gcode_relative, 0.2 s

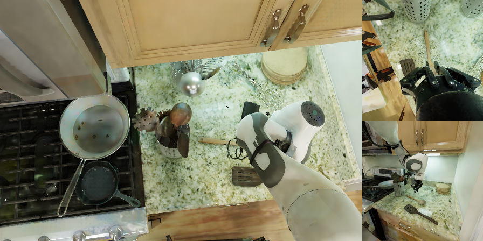R 498 -126 126, 7 25 -97, 95 -31 -1, 24. Camera 263 112 1104, 31 -1 -95, -5 -100 -1

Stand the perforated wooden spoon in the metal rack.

G91 G1 X2.6 Y-10.8 Z-21.9 A7.1 B-2.4 C2.3 S40.3
